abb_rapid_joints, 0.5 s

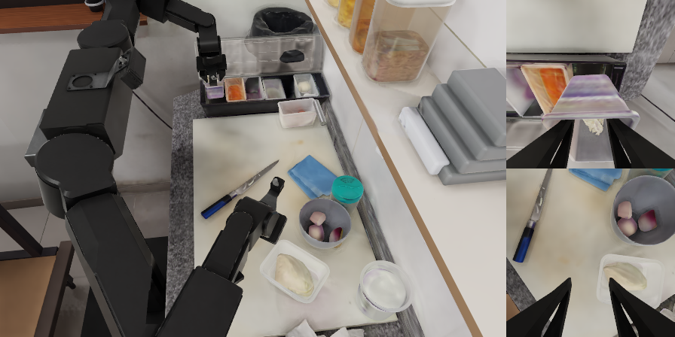R joints -73 61 94 -123 -75 -8 54, 352 -183 166, 24 35 -90, 82 -57 -1, 50. L joints 91 -88 -109 110 49 -61 -61, 247 451 152, 1 17 -98, -100 -1 -1, 42. Camera 266 -625 922, 7 64 -77, 99 -12 0
T_ROB_R: MoveAbsJ [-73.2,61.1,93.5,-123.2,-75.0,-8.4,54.2], vmax, fine, tool0;
T_ROB_R: g_MoveTo 49.9;
T_ROB_L: MoveAbsJ [91.0,-87.7,-109.0,109.6,48.7,-61.3,-61.5], vmax, fine, tool0;
T_ROB_L: g_MoveTo 42.4;

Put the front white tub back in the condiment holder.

T_ROB_R: g_MoveTo 50.2;
T_ROB_L: MoveAbsJ [85.6,-84.7,-112.6,109.1,38.3,-54.5,-52.5], vmax, fine, tool0;
T_ROB_L: g_MoveTo 64.5;
